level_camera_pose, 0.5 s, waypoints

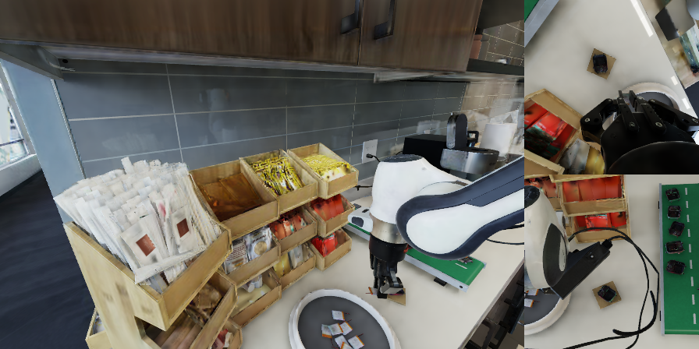R 279 457 410, 2 100 1, -15 1 -99, 21. Camera 528, -1 32 95, 100 4 0
R570614353502600501485501401021

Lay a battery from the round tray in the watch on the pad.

R591620365500600502494502400000
